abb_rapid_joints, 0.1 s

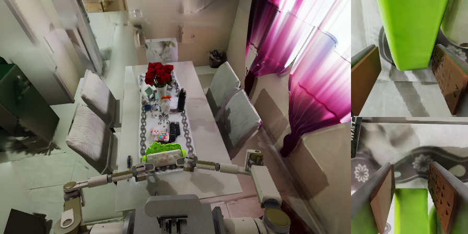R joints -30 77 -86 -135 -76 70, 505 -98 35, 28 3 -96, -14 99 -1, 31. L joints 33 61 -103 -41 79 -87, 463 206 35, 29 4 -96, 14 -99 0, 48. Camera -73 -2 1302, 64 -2 -77, -4 -100 0
T_ROB_R: MoveAbsJ [-30.1,76.6,-86.3,-134.7,-76.0,70.5], vmax, fine, tool0;
T_ROB_R: g_MoveTo 30.6;
T_ROB_L: MoveAbsJ [33.2,60.7,-102.8,-40.5,79.4,-86.7], vmax, fine, tool0;
T_ROB_L: g_MoveTo 48.3;

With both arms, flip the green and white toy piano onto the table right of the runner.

T_ROB_R: MoveAbsJ [-30.1,76.6,-86.4,-134.7,-75.8,70.9], vmax, fine, tool0;
T_ROB_R: g_MoveTo 4.5;
T_ROB_L: g_MoveTo 46.1;
